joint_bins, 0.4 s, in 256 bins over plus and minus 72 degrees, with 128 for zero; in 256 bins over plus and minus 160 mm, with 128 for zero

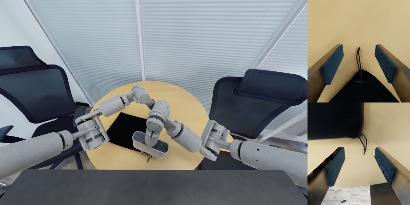R joints -48 116 36 -84 26 118 91, 248 35 64, 3 12 -99, -34 -93 -13, 47. L joints -141 -111 148 -55 -39 70 0, 523 -59 66, 15 -47 -87, -87 -47 10, 49. Torso joints 117. Base. Camera 60 0 653, 72 0 -70, 0 -100 0

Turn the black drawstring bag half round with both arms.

126 124 119 130 132 120 130 78 134 129 131 127 132 123 127 76 128 128 128 128
